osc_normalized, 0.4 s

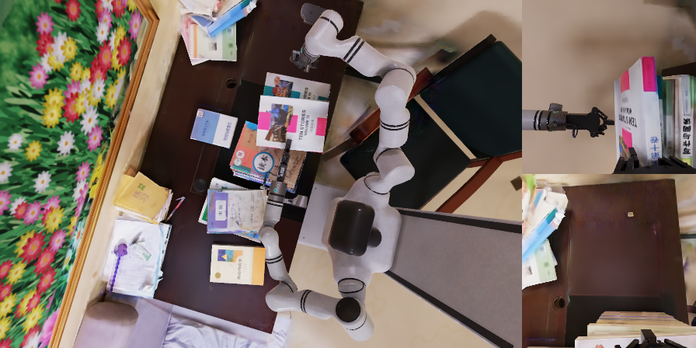R 326 -496 382, 8 -15 -99, -100 -1 -8, 0. L 297 -229 350, 4 -100 1, 0 -1 -100, 22. Camera 348 -42 1369, 1 -6 -100, -97 -26 0

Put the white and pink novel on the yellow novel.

[0.000, 0.000, 0.000, 0.000, 0.000, 0.000, 1.00, -0.007, 0.681, 0.005, 0.044, 0.019, 0.283, 1.00]
